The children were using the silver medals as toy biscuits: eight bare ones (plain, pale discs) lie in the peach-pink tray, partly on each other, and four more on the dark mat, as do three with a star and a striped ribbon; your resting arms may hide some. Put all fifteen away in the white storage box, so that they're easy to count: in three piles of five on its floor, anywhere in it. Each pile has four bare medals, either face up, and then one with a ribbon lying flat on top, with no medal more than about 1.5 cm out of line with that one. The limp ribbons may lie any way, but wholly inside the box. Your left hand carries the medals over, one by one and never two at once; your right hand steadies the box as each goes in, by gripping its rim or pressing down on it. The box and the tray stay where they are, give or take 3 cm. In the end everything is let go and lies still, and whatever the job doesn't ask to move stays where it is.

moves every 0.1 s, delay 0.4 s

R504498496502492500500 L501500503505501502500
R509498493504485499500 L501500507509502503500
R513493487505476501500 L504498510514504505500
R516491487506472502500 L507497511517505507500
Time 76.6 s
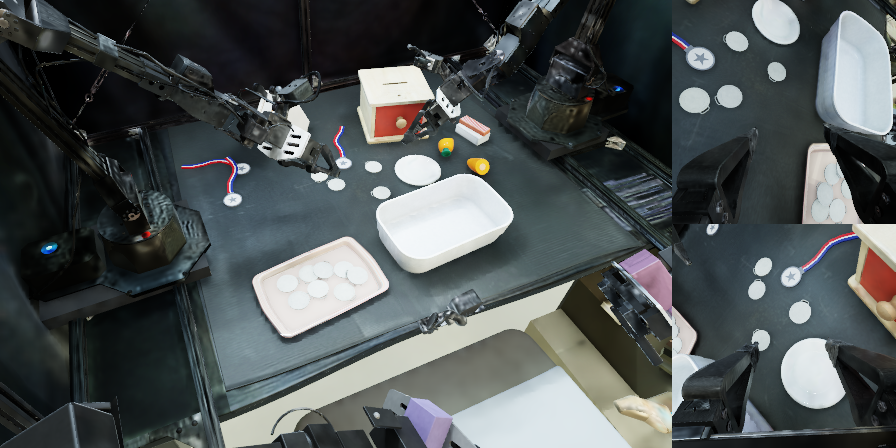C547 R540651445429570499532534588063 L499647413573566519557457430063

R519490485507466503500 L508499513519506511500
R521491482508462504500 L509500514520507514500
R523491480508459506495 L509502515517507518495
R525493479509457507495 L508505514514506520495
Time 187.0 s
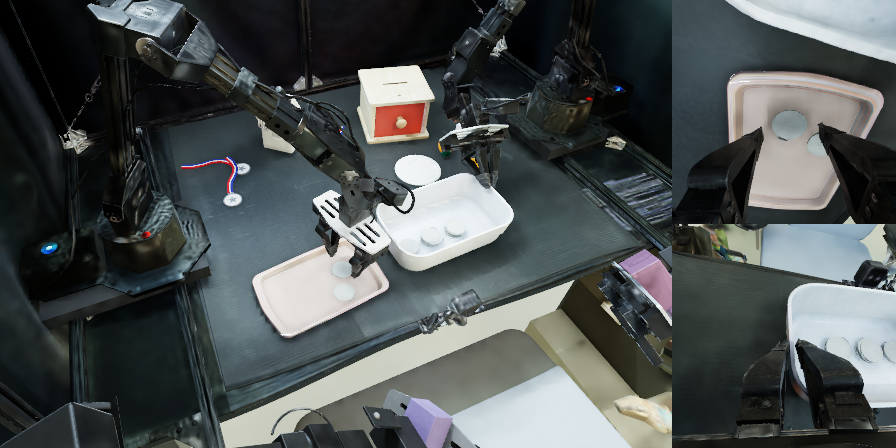C547 R578657413527551419412480458005 L506670376500600500565501424053

L499504500
L499502500500500500472
L500500500500500500472
L498500502500500500483
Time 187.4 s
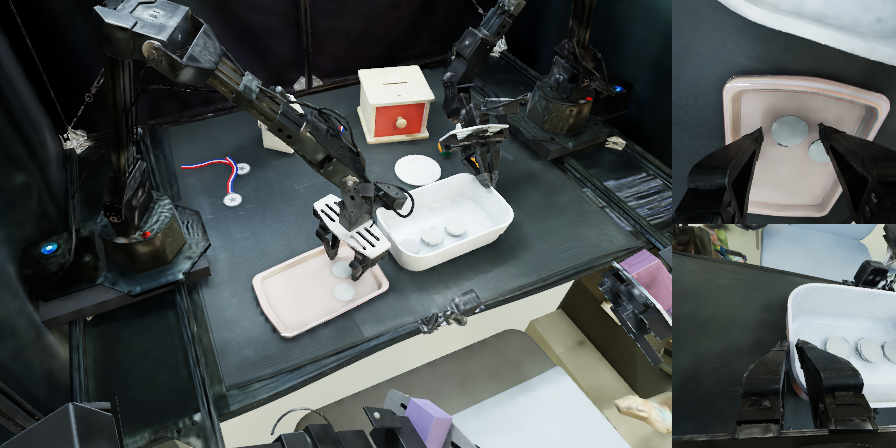C547 R578657413527551419412480458005 L506673376500600500565500424053

L499501502500500500490
L498501502500500501490
L498501501500500500490
L498500502
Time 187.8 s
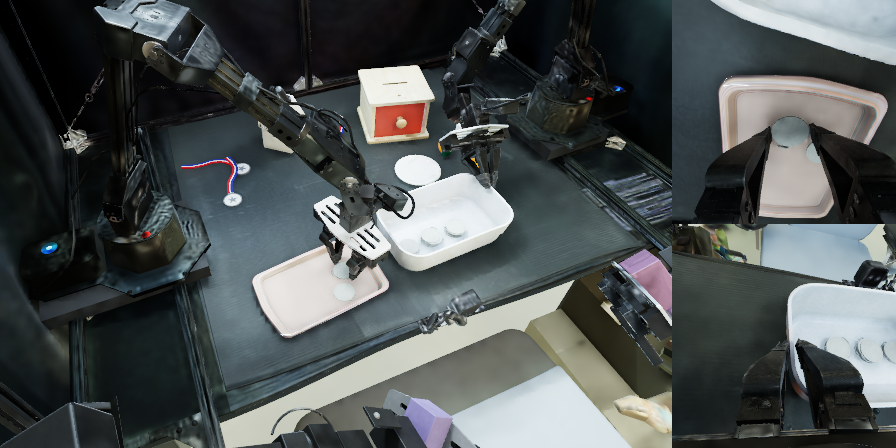C547 R578657413527551419412480458005 L506673375500600500564500424036

hold
hold
hold
L499491501
L499482501
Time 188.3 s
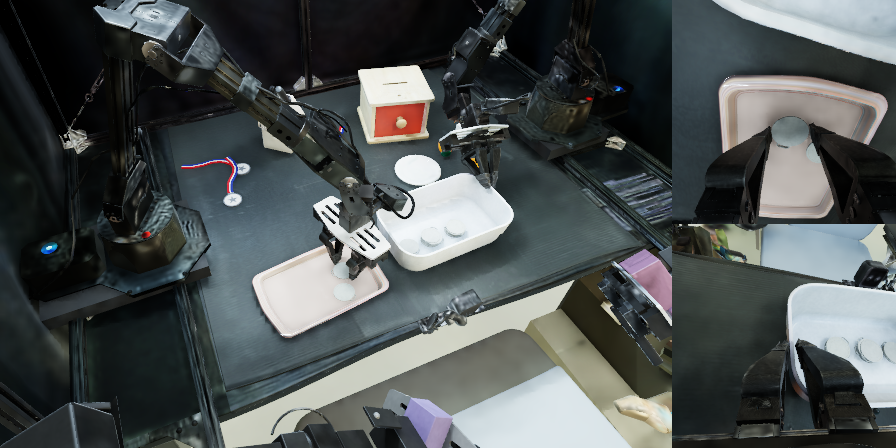C547 R578657413527551419412480458005 L506673375501600500564500424036

L500460501500502500490
L505441501500504498490
L518429504500506497490
L527427507499507497490
L545443515499508497490
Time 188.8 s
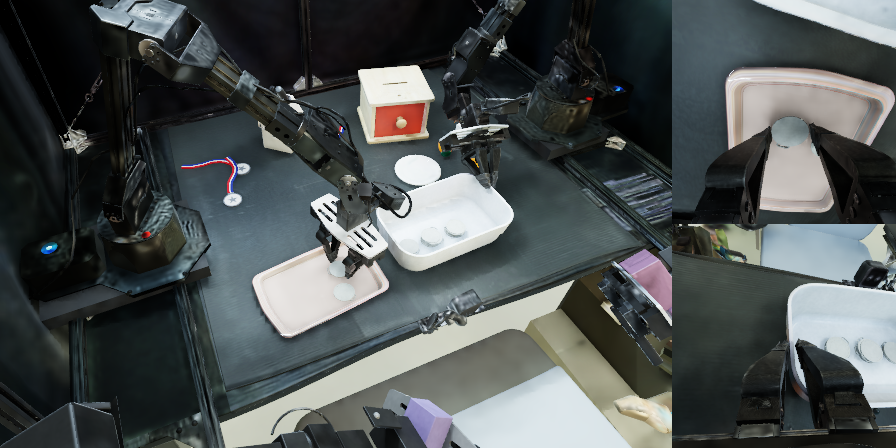C547 R578657413527551419412480458005 L504670375498600500564502423036

L559458521500508497490
L568480525500508498490
L570492526500508498490
L554520520500508498490
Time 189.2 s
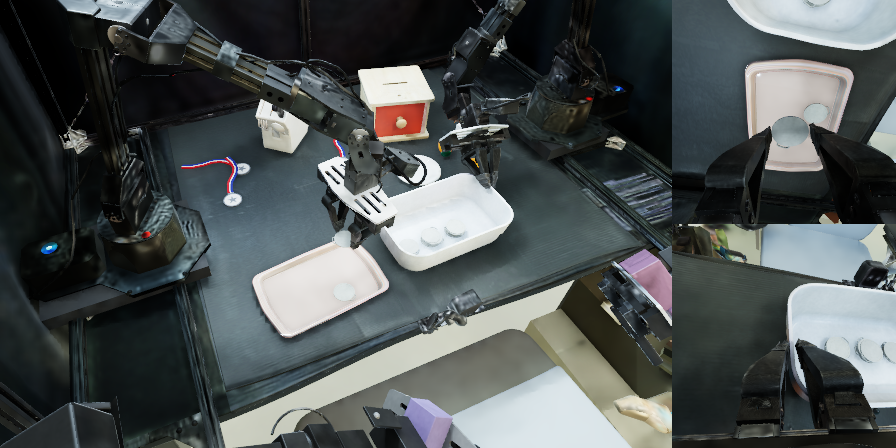C547 R578657413527551419412480458005 L507653376497600501559502419036

L537541514500507498490
L520551505500505498490
L513551501500503497490
L508539500500502497490
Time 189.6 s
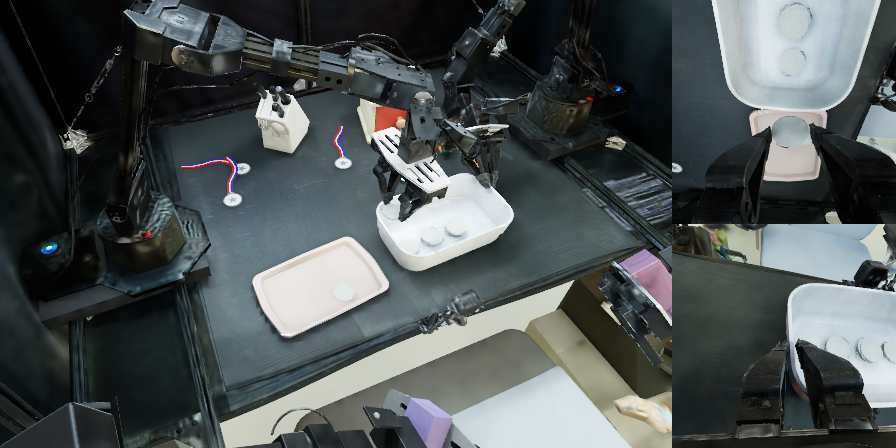C547 R578657413527551419412480458005 L527644384498600500550502413036

L505529501
L504513501
L504503501
L504498501
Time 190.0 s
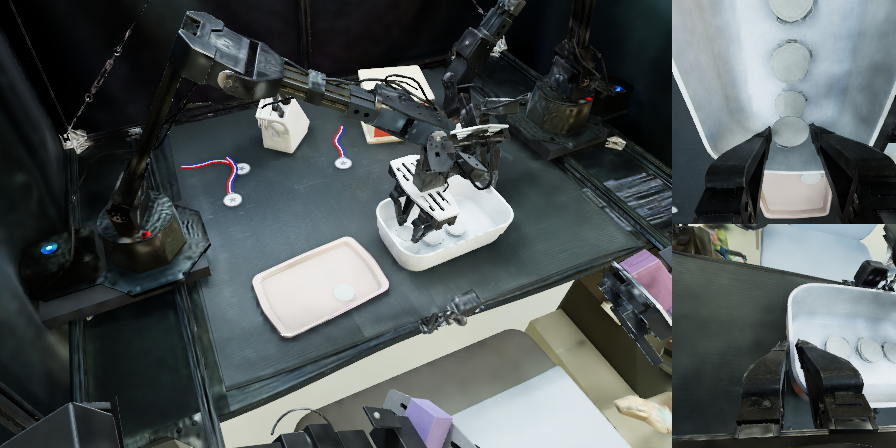C547 R578657413527551419412480458005 L535664388498600500544501410036

L504496501
L504496501
L504496500
L504496500
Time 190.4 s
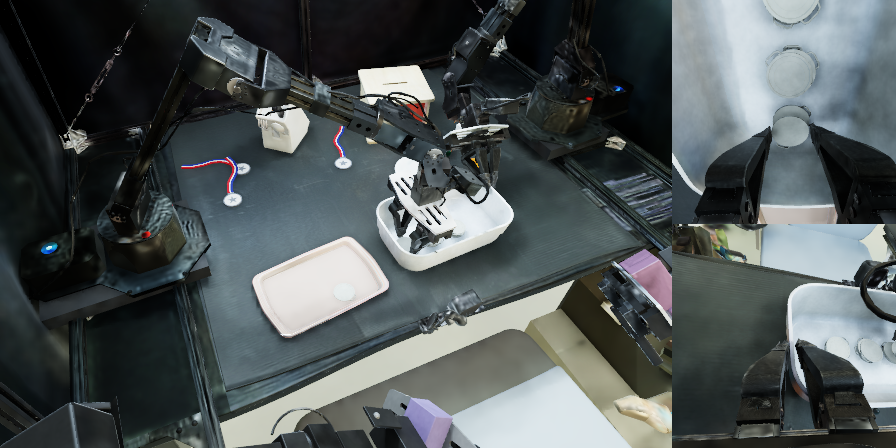C547 R578657413527551419412480458005 L535670388498600500544501410036

L504496501
L503497501
L503497501
L503497501
L502498500
hold
L500498501
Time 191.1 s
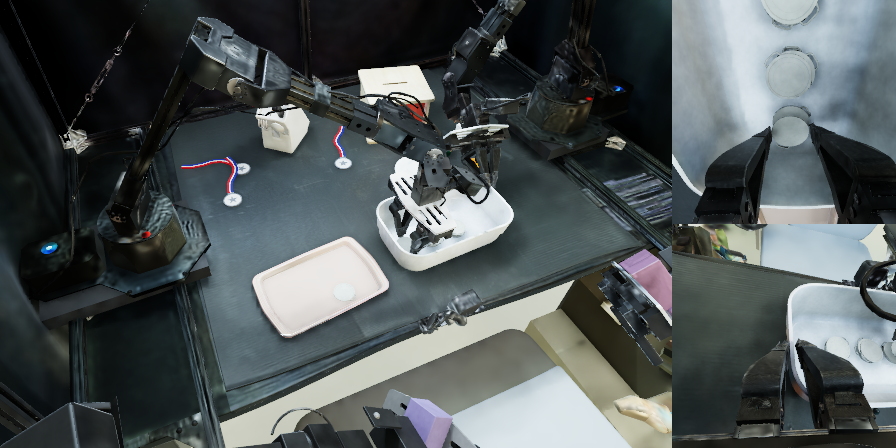C547 R578657413527551419412480458005 L536670388499600500543501410036

L501498500
L501498500
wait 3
L500502499
L500505499
L499505499500500500514
L499505499500500501512
L498504499500500501508
L497504500
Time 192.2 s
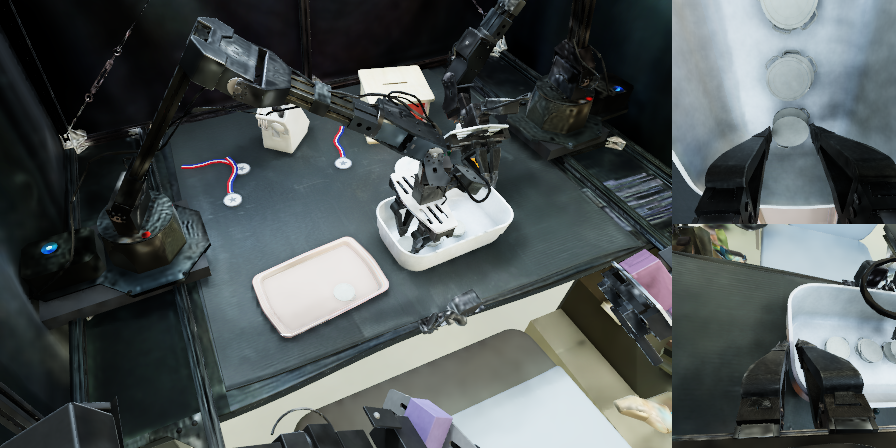C547 R578657413527551419412480458005 L536669388499600500543501410036

L498504499
L497504499
L498493499
L498481499
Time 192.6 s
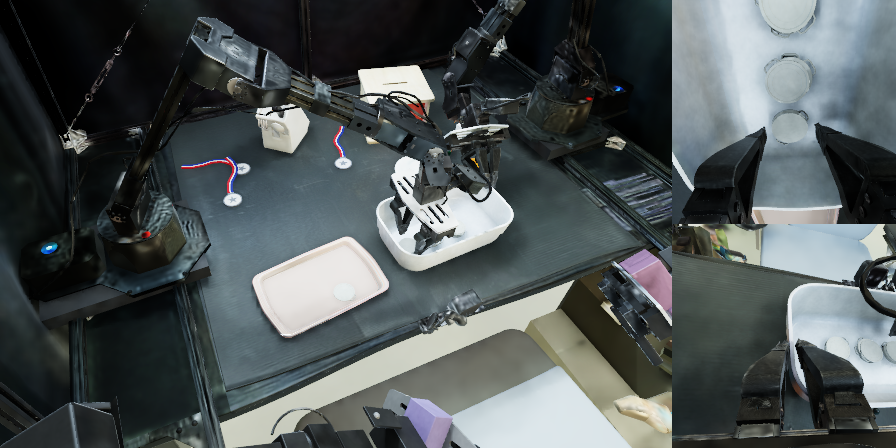C547 R578657413527551419412480458005 L537669388501600500543500410047

L497455498500502500500
L498431497500503499500
L484438485500522498507
L469457472499539498507
L460479463499550499500
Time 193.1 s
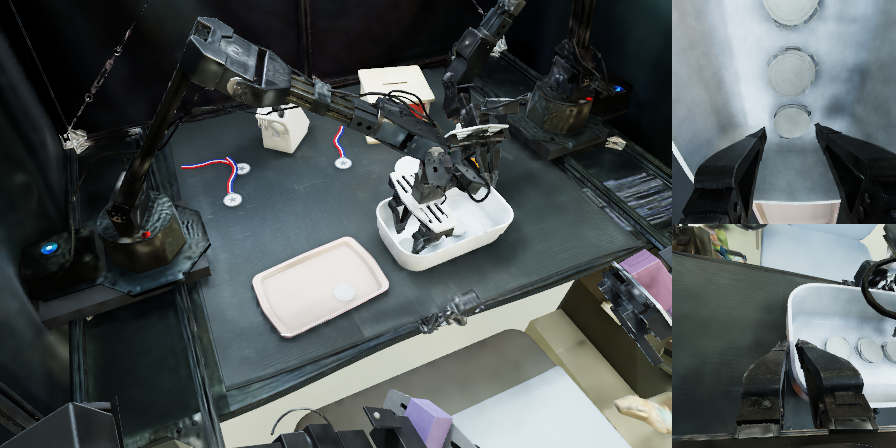C547 R578657413527551419412480458005 L535667388498600500543501410047

L458491461499551500500
L455500460499551500500
L451505460500550499500
L455526463500532499500
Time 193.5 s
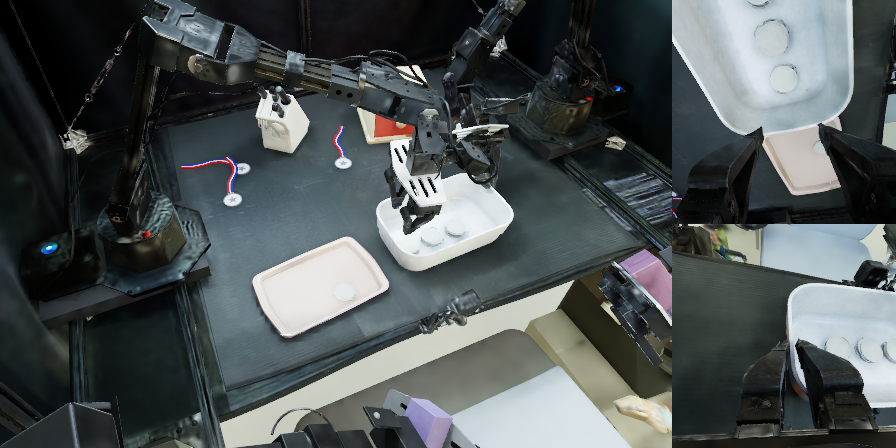C547 R578657413527551419412480458005 L531650385499600501522501402053

L460545467500514500500
L475550481500504501500
L487545492
L493531499
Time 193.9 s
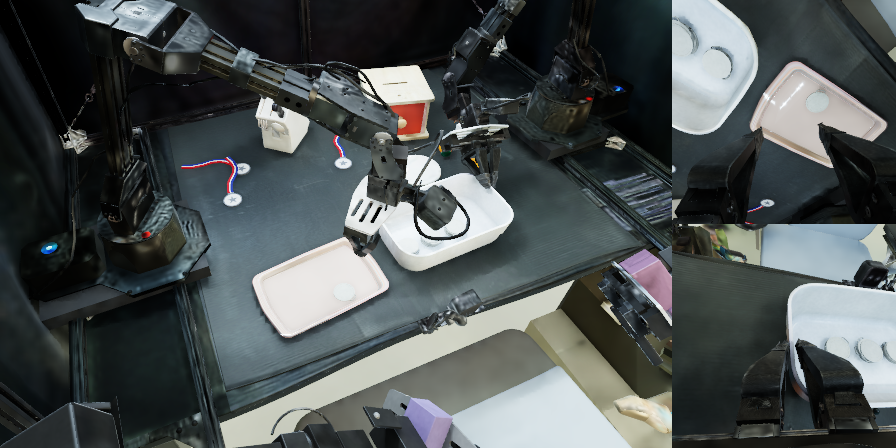C547 R578657413527551419412480458005 L514650370500600501454500411053

L495518500
L495509500
L496507500
L495506501
